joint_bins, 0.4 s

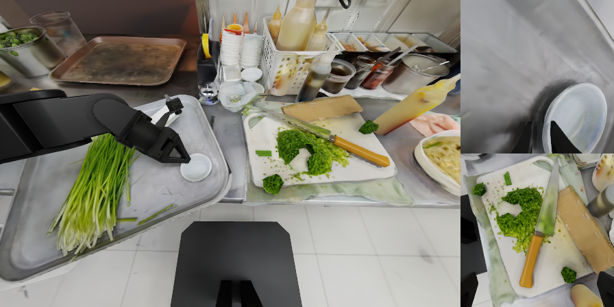R joints -82 81 57 -108 -120 40 88, 419 -308 257, 17 55 -82, 96 -29 0, 99. L joints 67 -61 -84 132 109 30 -52, 390 143 20, -5 -54 -84, -48 -73 49, 14. Torso joints 120. Base. Camera 218 27 340, 50 0 -86, 0 -100 0

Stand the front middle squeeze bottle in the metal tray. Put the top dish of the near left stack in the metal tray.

128 128 128 128 128 128 128 253 128 127 129 128 128 127 128 40 128 128 128 128
